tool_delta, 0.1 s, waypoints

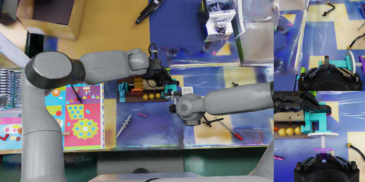R 179 1068 206, -2 98 18, 100 1 4, 12. L 162 1045 329, 61 79 1, 2 -1 -100, 12. Camera 1135, 0 96 26, 100 0 0

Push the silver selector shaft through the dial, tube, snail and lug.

R500498498503499501488 L501500500500501500488
